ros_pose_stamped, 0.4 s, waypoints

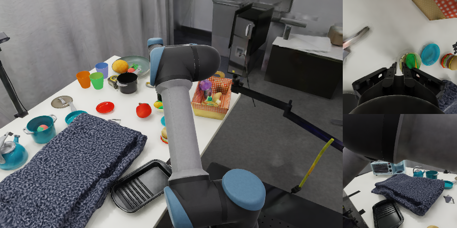R 579 -497 49, -18 19 -97, -67 69 26, 16. Camera -49 472 892, 38 -67 -64, -87 -50 0
pose: {position: {x: 0.5786, y: -0.4968, z: 0.0495}, orientation: {x: 0.372, y: -0.919, z: -0.122, w: 0.046}}
gripper: {position: 0.0158}

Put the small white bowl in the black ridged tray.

pose: {position: {x: 0.5778, y: -0.4949, z: 0.0467}, orientation: {x: 0.372, y: -0.919, z: -0.124, w: 0.047}}
gripper: {position: 0.0000}
